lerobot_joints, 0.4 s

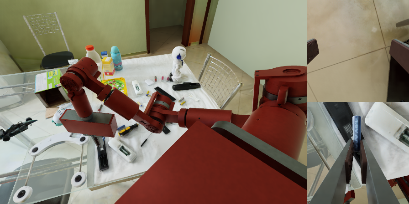R joints 159 -108 -108 -62 14 129 84, 457 -97 63, 3 2 -100, -78 -62 -3, 8. L joints -55 -82 105 -80 12 32 -26, 196 435 -409, 25 0 -97, 0 -100 0, 94. Torso joints 562. Base. Head -46 45. Camera 95 -42 585, 51 -50 -70, -71 -71 -1
{"right_j1.pos": 158.9, "right_j2.pos": -108.4, "right_j3.pos": -107.9, "right_j4.pos": -61.5, "right_j5.pos": 13.7, "right_j6.pos": 128.6, "right_j7.pos": 84.0, "right_grip.pos": 9, "left_j1.pos": -55.4, "left_j2.pos": -82.4, "left_j3.pos": 105.1, "left_j4.pos": -79.8, "left_j5.pos": 12.4, "left_j6.pos": 31.5, "left_j7.pos": -26.0, "left_grip.pos": 100, "t1.pos": 561.8, "forward.pos": 0.0, "left.pos": 0.0, "turn_left.pos": 0.0, "pan.pos": -45.8, "tilt.pos": 44.6}

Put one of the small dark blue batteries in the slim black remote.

{"right_j1.pos": 158.7, "right_j2.pos": -111.8, "right_j3.pos": -117.1, "right_j4.pos": -64.1, "right_j5.pos": 23.5, "right_j6.pos": 130.5, "right_j7.pos": 72.8, "right_grip.pos": 0, "left_j1.pos": -55.4, "left_j2.pos": -82.4, "left_j3.pos": 105.1, "left_j4.pos": -79.8, "left_j5.pos": 12.4, "left_j6.pos": 31.5, "left_j7.pos": -26.0, "left_grip.pos": 100, "t1.pos": 561.8, "forward.pos": -0.1, "left.pos": 0.0, "turn_left.pos": 0.0, "pan.pos": -45.8, "tilt.pos": 44.6}
